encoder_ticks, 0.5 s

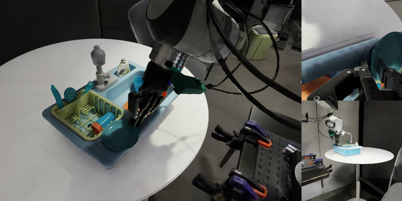R joints -22 15 32 -139 54 156 -25, 505 139 122, 14 48 -86, 24 83 50, 17. Camera 338 432 524, 30 -66 -69, -87 -49 9
1793,2220,2413,469,2662,3820,1765,17

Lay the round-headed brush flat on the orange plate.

1797,2103,2405,464,2597,3736,1919,17
